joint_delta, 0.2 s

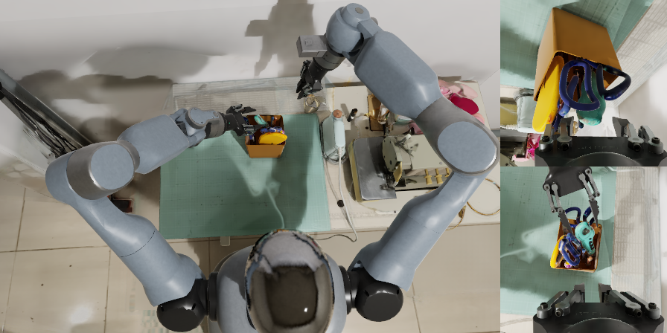R joints -111 -62 82 72 56 -24 -77, 545 -108 312, -1 26 -97, 100 8 1, 19. L joints 101 68 -47 -108 69 13 -17, 526 13 201, 37 -66 -65, 91 40 11, 54. Camera 37 49 1267, 29 0 -96, -5 -100 -1

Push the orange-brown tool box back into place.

R500500500500500500500501 L481490509490503495491501
